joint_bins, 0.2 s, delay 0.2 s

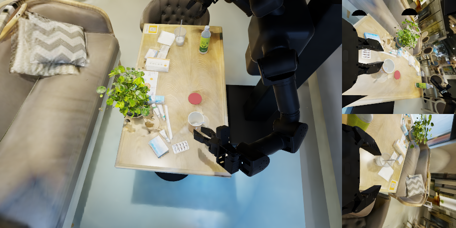R joints 27 -22 -50 -133 -10 51 62, 376 -454 173, 75 30 -59, 38 -92 1, 108. L joints 28 33 54 -107 12 -2 -92, 298 436 192, 52 -64 -56, -85 -45 -27, 41. Camera 403 828 1114, 4 -46 -89, -100 -7 -1

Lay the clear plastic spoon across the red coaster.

128 128 128 128 128 128 128 255 147 137 126 128 141 116 139 95
